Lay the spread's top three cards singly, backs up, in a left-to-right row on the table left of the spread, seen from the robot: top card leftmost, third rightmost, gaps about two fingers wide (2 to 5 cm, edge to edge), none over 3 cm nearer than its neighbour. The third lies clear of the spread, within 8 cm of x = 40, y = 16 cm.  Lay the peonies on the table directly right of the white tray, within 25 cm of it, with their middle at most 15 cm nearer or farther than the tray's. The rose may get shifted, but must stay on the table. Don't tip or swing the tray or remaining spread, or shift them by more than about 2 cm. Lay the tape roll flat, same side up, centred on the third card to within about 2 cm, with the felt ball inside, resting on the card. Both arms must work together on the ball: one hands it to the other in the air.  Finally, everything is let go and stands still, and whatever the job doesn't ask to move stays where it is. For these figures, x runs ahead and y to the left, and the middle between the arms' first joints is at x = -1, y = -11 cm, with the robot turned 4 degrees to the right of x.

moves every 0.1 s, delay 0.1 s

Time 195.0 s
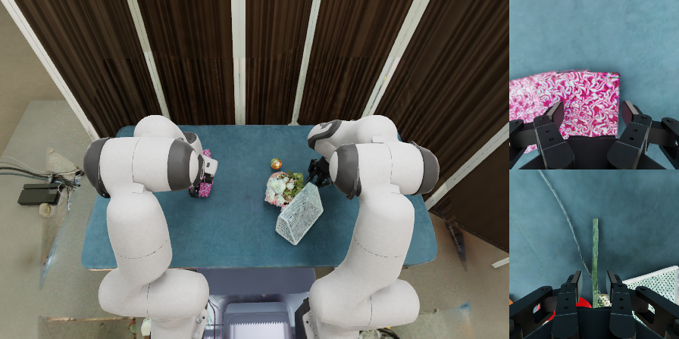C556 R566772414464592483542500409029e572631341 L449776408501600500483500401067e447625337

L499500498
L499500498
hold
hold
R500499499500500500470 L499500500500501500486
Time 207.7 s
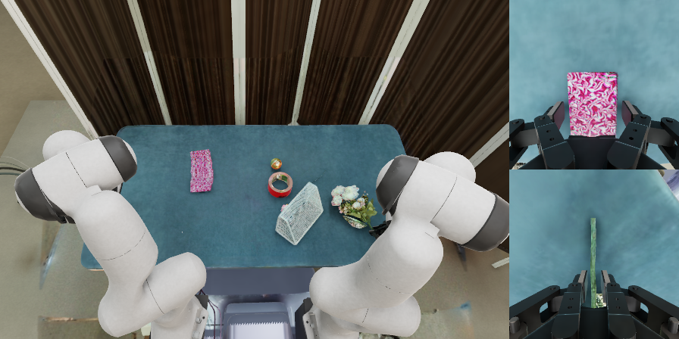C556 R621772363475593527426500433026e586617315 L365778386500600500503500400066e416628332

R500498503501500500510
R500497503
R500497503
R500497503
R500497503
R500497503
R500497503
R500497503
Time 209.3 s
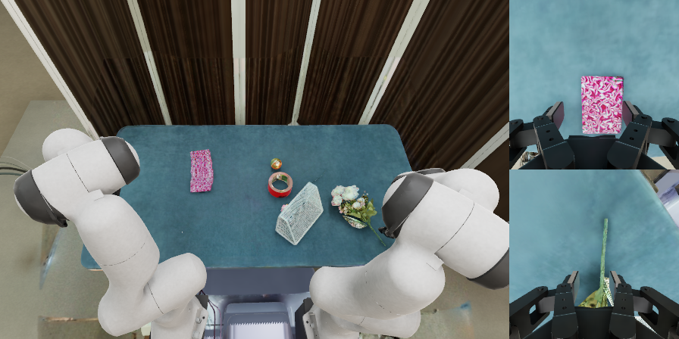C556 R627755363477594525432503427036e582611296 L371770390501600503504502400067e421624329

R485458499498489498500 L549499506
R484461501498488497500 L548499507
R486472499498491498500 L535499504
R480480503497491498500 L534499505499499502500
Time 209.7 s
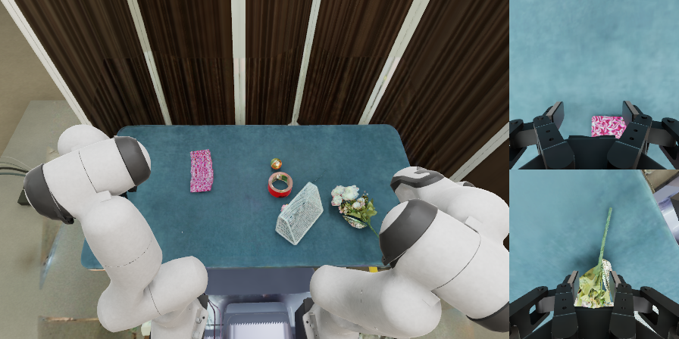C556 R624743365478595522442506419036e577610284 L385770394502600501505501400067e426622329

R475486507496490497500 L535499506
R469489511495488496500 L540499508499498502500
R474493508496491497500 L532499506
R470496511496491497500 L534500507
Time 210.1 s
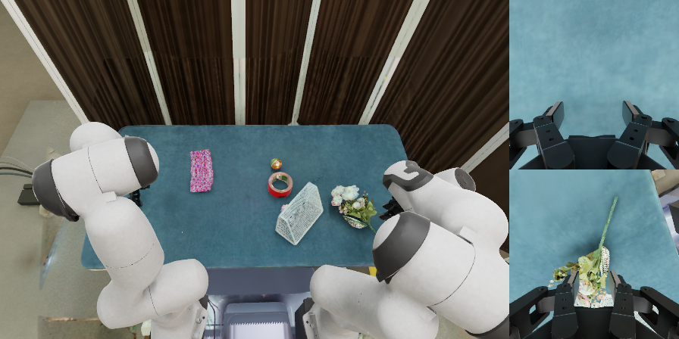C556 R617738370480596518454507412036e574610281 L398770397502600500507500400067e430622329

R467498513496490497500 L535500507
R462499517496489496500 L540500509500499502500
R469500513496492497500 L532500507
R469500515496491497500 L533500508
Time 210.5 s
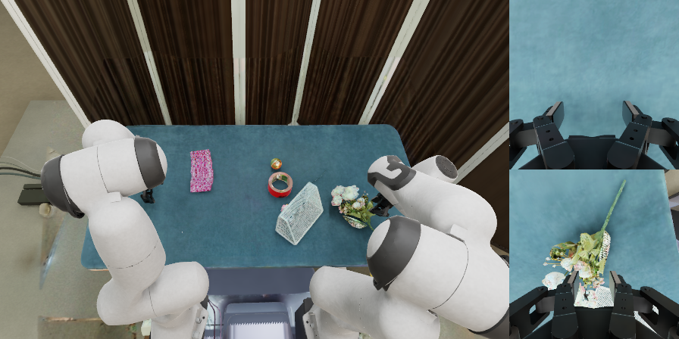C556 R607738375482597514465507407036e572610281 L409770401502600500508500400067e434621330

R470499517496490496500 L534500508
R467499521496489495500 L539500510500499502500
R474500518497492496500 L531500507
R475501518496492496500 L533500508
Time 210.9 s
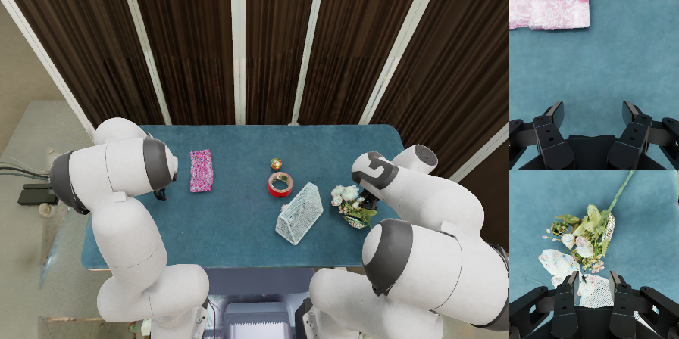C556 R599736380485598511475507403036e571610282 L419770404503600500508500400067e437621331

R477503518496492496500 L534500510500499503500
R475504520496491496500 L539500512
R480505516496493497500 L531500511
R484505513496495497500 L533501513501499502500
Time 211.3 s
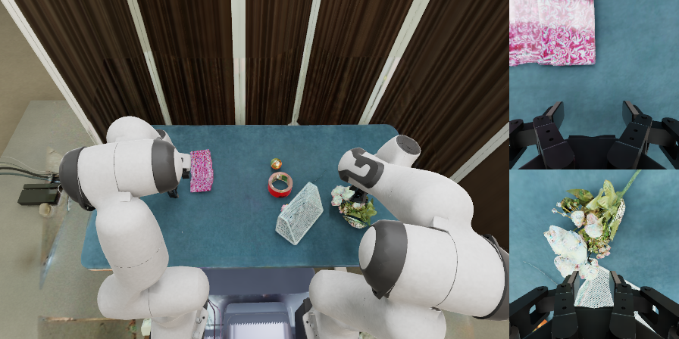C556 R591735385487599509485508401036e571610283 L431770406502600500509499400067e441621331

R489506510496497498500 L533501515
R490505509496497498500 L536502517
R493505507496498498500 L529503515
R495505505496500499500 L527506514499499502500
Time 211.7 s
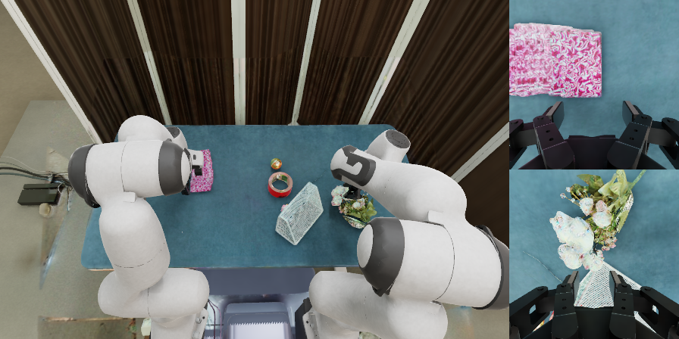C556 R588735387489599508490507401036e570610285 L442768410502600501510501401067e445621332

R497506502496501499500 L523509513
R499506501496501499500 L520510512
R499506500496501500500 L515510510
R499505500497501500500 L510514508
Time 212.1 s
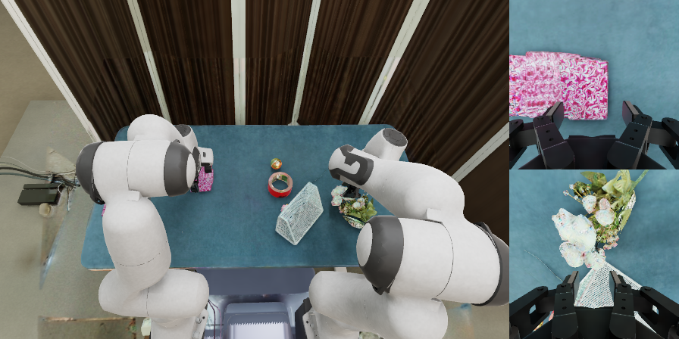C556 R588735387489599508491507401036e571610287 L448769412502600502511501401067e447622333

R499504501497501500500 L504517506
R499503501 L501519506
L501519506
L501516507
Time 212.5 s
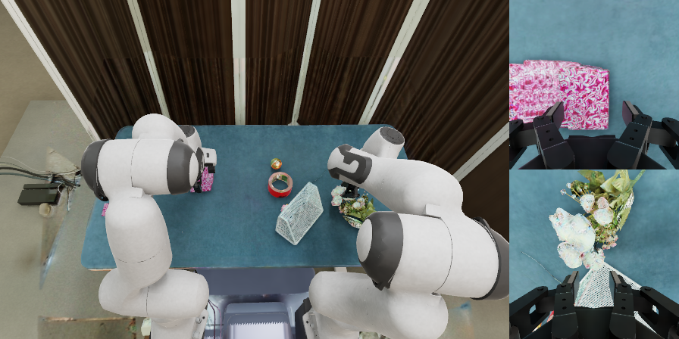C556 R587737388490599505490504401036e571610288 L450772412502600500512500401067e448624335

L501515507
R501499499 L500515507
L500516507
L500515507
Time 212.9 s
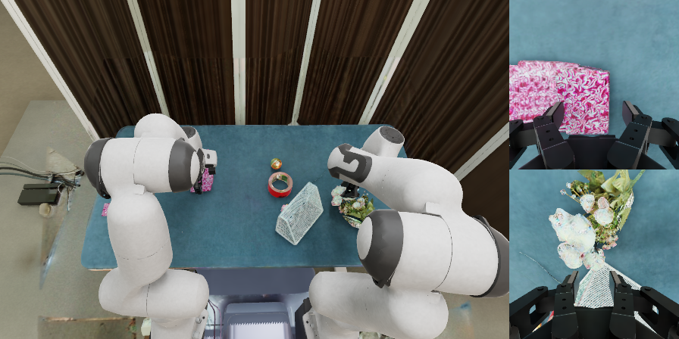C556 R587737388489599505489504401036e571610289 L450774412502600499512499401067e448625337

L500513507
L500510507
L500508507
L500507507
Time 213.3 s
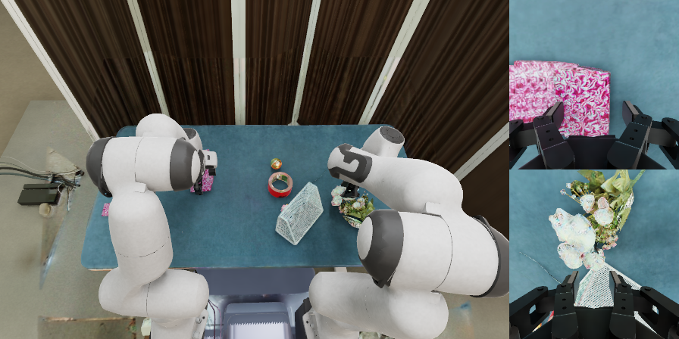C556 R587737388489599505490504401036e571610289 L450776412501600499512499401067e448626339

L500507506
L500506504
L499504502
L498501501
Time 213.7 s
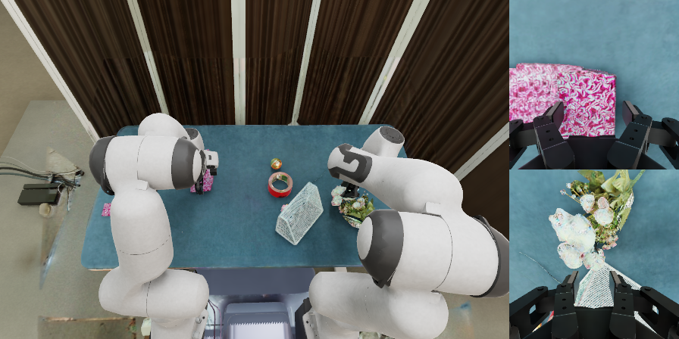C556 R587737388489599505490504401036e571610289 L451778413501600500511500401067e448627340

L498499500
L497498500
L498498499
L499498499
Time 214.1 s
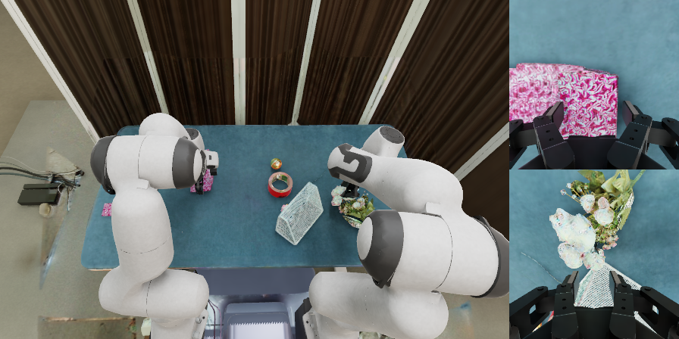C556 R587737388489599505490504401036e571610289 L450778414500600500511500401067e448628340

L500498499
L500498499
L500498499
L500498499
L500498499
L500498499500500500486
L500498499500500500486
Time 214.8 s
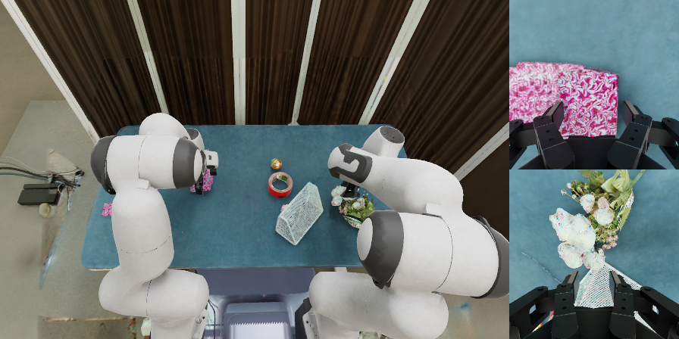C556 R587736388489599505490504401036e571610288 L450777414500600500511500401063e449628340

L500498498500500500490
L500501497
L500501496
L500501496
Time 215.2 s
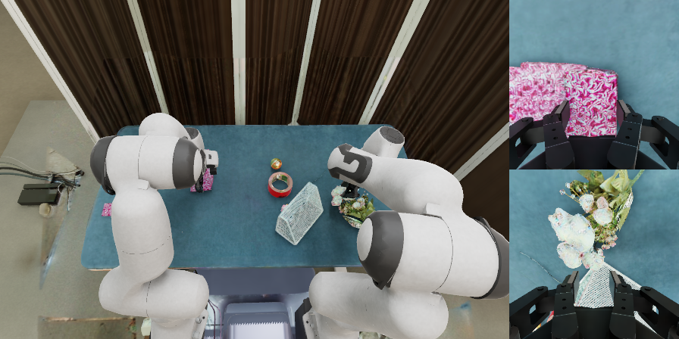C556 R587736388489599505490504401036e571610288 L450777414500600500511500401053e449627340

L500501497
L500501497
L500501497
L500501497
L500501498
L500501498
L500497499
L500494501
L500489501
L500485502
L500482502
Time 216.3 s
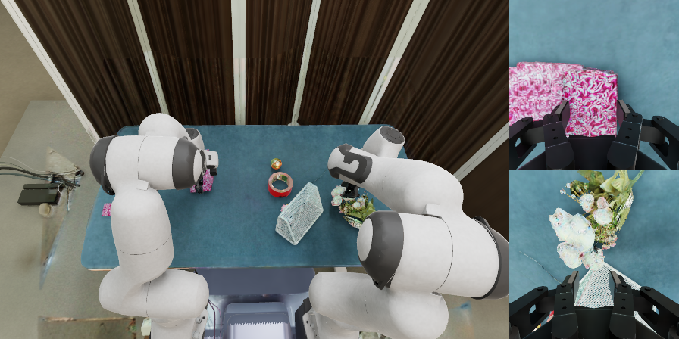C556 R587736388489599505490504401036e571610288 L450776413500600500511500401053e449627339

L500482503
L500485502
L500489502
L500493502
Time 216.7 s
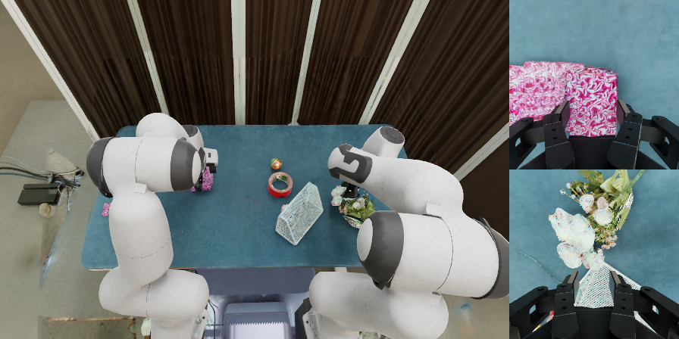C556 R587736388489599505490504401036e571610288 L450773413500600500511500401053e448625337

L500495502
L500495502
L500495502
L500496502
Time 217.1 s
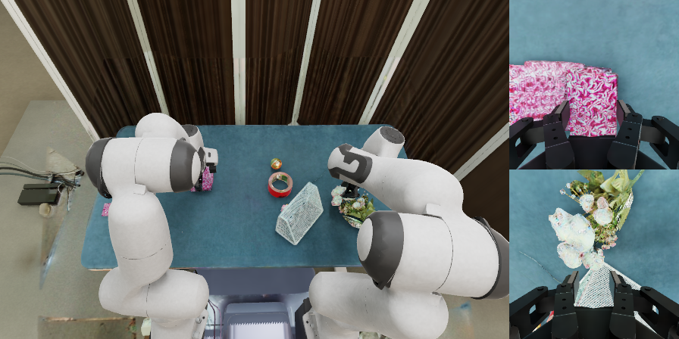C556 R587736388489599505490504401036e571610288 L450772413500600500511500401053e448625337

L500497502
hold
hold
hold
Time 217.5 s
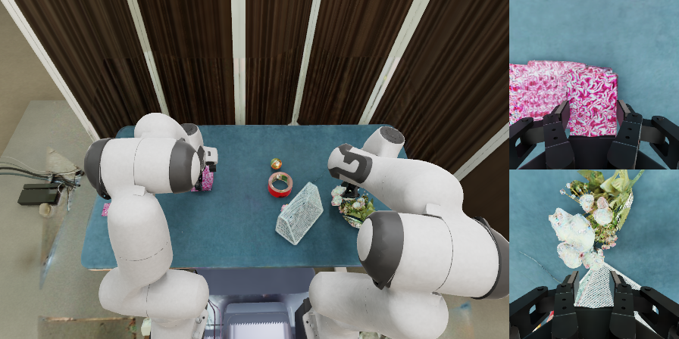C556 R587736388489599505490504401036e571610288 L450771414500600500511500401053e448624336

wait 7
R493501505 L492502498
R486502510500499499500 L484502494
R474503519500497499500 L472502487500501500500
R464504527499496498500 L462503481
R463505529499497498500 L460502479501503499500
R461506533498497498500 L458499478502504499500
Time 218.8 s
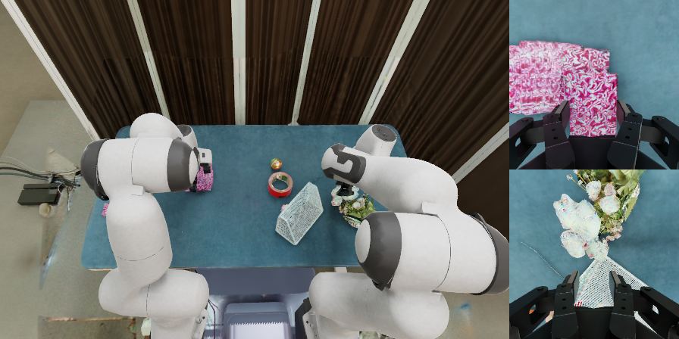C556 R579736391491599505495505400036e570610290 L441773410499600498512498401053e446624335

R461508535498497498500 L458497477503504499500
R462508536498497498500 L459497477503504499500
R460509538498497498500 L459497476503504499500
R459509538498497498500 L458497476503504499500
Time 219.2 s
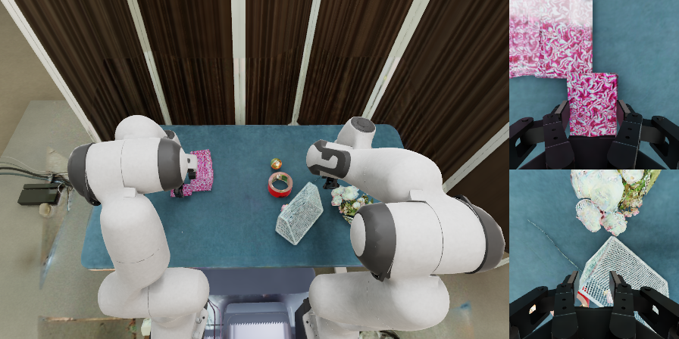C556 R568737398492600504500504400036e569610297 L428773404499600497511497401053e441623333

R459509538498498498500 L459497477503504499500
R459509538498498498500 L459498477503504499500
R458509538498497498500 L458498477504504499500
R459509538498497498500 L459498478504504499500
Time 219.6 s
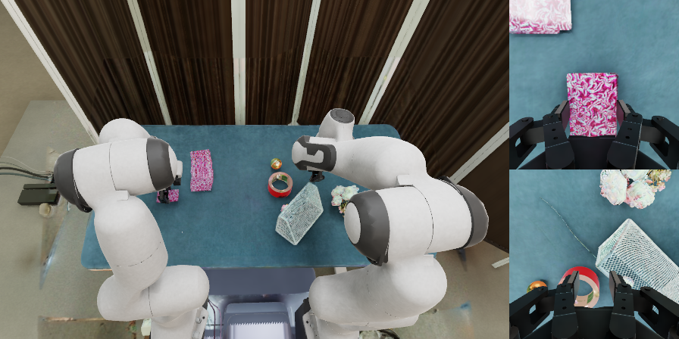C556 R555738408494600504506504400036e568612306 L413773397500600497508497400053e436622331

R458510537497497498500 L460498478504504499500
R457511537497497497500 L462498478503503499500
R458511536496497497500 L464498480503503499500
R459517534496497497500 L470500483504503499500
